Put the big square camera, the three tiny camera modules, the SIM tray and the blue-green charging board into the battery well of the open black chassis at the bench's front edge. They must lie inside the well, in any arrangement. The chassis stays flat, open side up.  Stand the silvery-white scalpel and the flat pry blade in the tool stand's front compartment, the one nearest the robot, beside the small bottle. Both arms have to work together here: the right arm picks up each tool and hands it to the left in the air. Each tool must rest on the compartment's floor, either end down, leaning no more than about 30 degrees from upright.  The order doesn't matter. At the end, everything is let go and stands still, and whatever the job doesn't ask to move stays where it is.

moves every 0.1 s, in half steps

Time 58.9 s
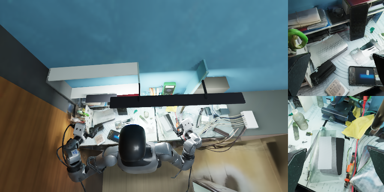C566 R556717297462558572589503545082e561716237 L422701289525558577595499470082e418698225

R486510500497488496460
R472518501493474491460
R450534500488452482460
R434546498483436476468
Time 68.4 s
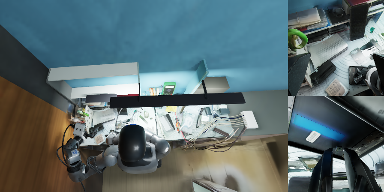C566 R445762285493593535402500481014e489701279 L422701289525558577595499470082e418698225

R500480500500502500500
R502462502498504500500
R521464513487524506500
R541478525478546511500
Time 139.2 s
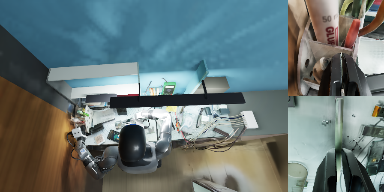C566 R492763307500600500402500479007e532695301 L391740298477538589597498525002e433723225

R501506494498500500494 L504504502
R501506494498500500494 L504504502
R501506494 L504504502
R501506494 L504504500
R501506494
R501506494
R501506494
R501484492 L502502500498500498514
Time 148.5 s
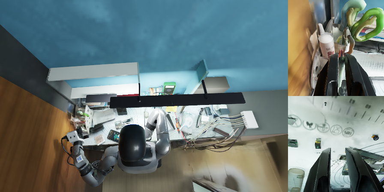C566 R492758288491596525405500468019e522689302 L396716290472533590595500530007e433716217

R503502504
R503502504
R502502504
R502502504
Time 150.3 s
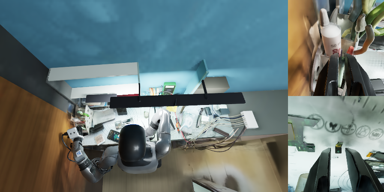C566 R499763293492596526404500471019e529690302 L391727295471538588595499531007e430718222

R496506503 L503544504
R496504503 L503536504
R496504500 L505526507
R496504500 L505520507
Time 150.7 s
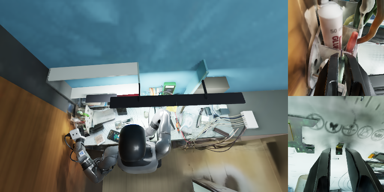C566 R498764294492596527404500471019e529691302 L391733294471539588595499531007e433720221

R498504500500500500482 L505508507
R498504500498500500482 L503502506
R497504496498500502493 L503498506
R497504494498500502493 L503498506
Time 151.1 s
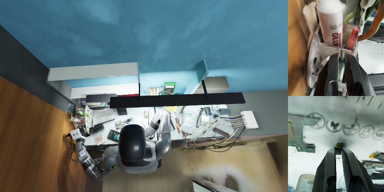C566 R499764294493596527404501471008e529691302 L391735294471539588595499531007e433721221

R497504496498500502493 L505496507
R497504496 L505496507
R497504494 L503496506
R497504494 L503496504
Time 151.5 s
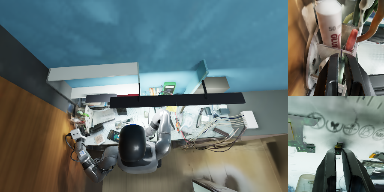C566 R499764294493596527404501471008e529691302 L391734295472538588595499531007e433721222

R497504494 L502498502
R497504494
R497504494
R497504496
R495486489 L500500500500500500514
R494470483498496502493 L500502500500500500511
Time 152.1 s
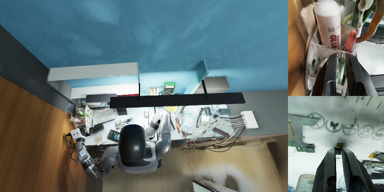C566 R498763293492596527404500470008e528690302 L391734295472538588595499531013e433721222

R460464477500480502493 L500502500500500500507
R429470473500466502493
R395484469500452502493 L504490482
R382494474502446502493 L510478467
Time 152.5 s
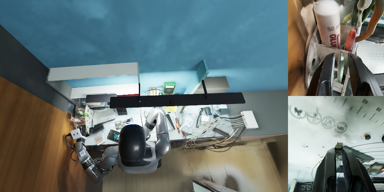C566 R485758288484596525414499449008e519688301 L391734294472538588595500530017e434720220

R370498472504442502493 L520464454
R370496476504444502493 L528460453
R368496474502444502493e422500464 L535462462
R366496476502444502493e425502457 L538466470
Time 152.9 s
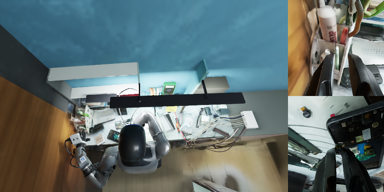C566 R462759282475595519440500420008e503687295 L396727286472538588595500530017e438717214

R376494479502446504493 L524480483
R383492486503450504493 L509492491
R414492494502466502493 L500500496
R438492498500478502493 L498502496
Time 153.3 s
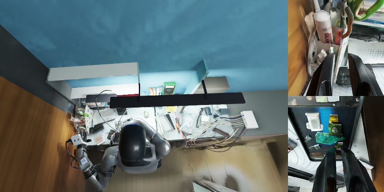C566 R444759277469594511467500406008e491688286 L399725285473537589596500530017e439717213

R467492506500492502493 L498502496
R483494504 L499502494
R494494503 L498502496
R494494501
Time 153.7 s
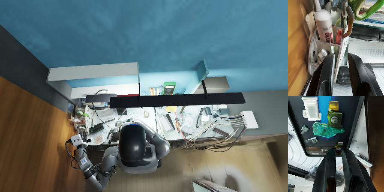C566 R441759278469594511469500405008e489688284 L399725285472537589595499530017e440717213

R494496501
R494496501
R496496502
hold
hold
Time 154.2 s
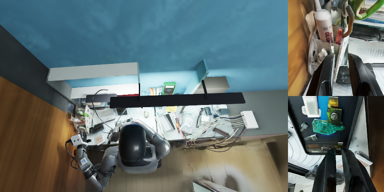C566 R441758278468594511469500405008e489688284 L399725285472537588595499530017e440717213

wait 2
R498512502
R495522505500502500493
R497526508
R501520508
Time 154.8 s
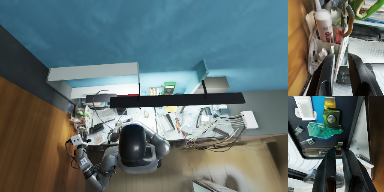C566 R440761278468594510468499405008e489690283 L399725285472537588595499530017e440717212

R503514506
R502510504
R502508502
R502506502
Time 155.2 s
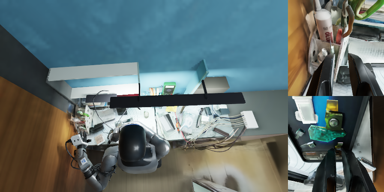C566 R440762278468594510468500405008e489691282 L399725285472537588595499530017e440717212

R502504502500500500514
R502504502500500500508
R502504502
R502502504
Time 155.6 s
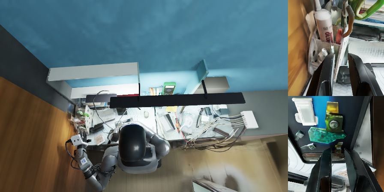C566 R440763278468594510468499405016e489691283 L399725285472537588595499530017e440717212

hold
hold
R502482502
R504462502
R535452506498510498500
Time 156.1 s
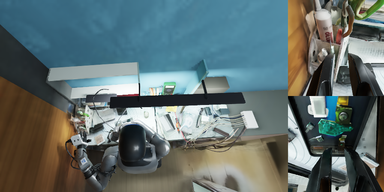C566 R441759281468594513467502406016e491688285 L399725285472537588595499530017e440717212

R569458510493518495500
R603466517491526493500
R617472516491526493500
R625476519491528493500e606484557
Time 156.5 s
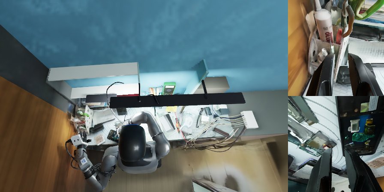C566 R459752289474595516450501414016e504681296 L399725285472537588595499530017e440717212

R627478519491528493500e612486544
R613476518493524493500
R599474518495520495500
R575484509495514495500
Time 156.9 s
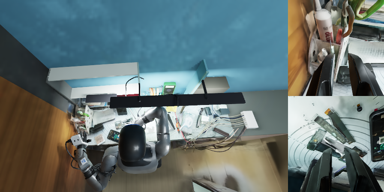C566 R480749296480597517434500425016e523678302 L399725285472537588595499530017e440717212

R554490505495508495500
R525494495
R509496493
R499496492
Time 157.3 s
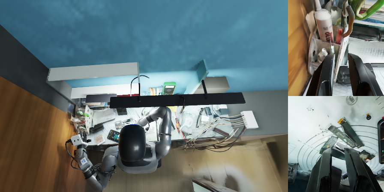C566 R485748297483597516432500427016e528677302 L399725285472537588595499530017e440717212

R499496494
R499496494
R498496496
R498496496
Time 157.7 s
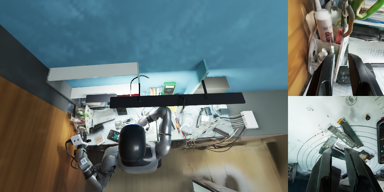C566 R485748296483597516432500426016e528676302 L399725285472537588595499530017e440717212

hold
hold
hold
hold
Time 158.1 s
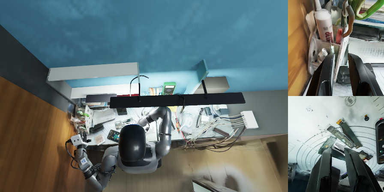C566 R485748296483597516433500426016e528676302 L399725285472537588595499530017e440717212

hold
hold
hold
hold
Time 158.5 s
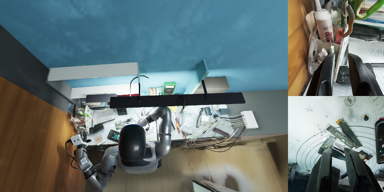C566 R485747296482597516433500426016e528676302 L399725285472537588595499530017e440717212

hold
hold
hold
hold
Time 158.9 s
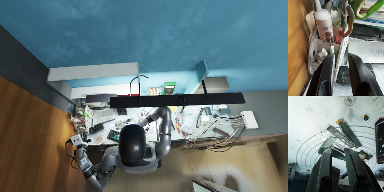C566 R485747296482597516433500426016e528676302 L399725285472537588595499530017e440717212

hold
hold
hold
hold
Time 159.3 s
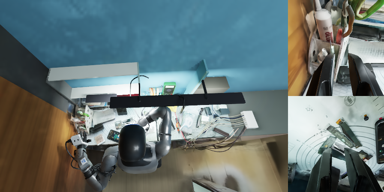C566 R485747296482597516433500426016e528676302 L399725285472537588595499530017e440717212

done
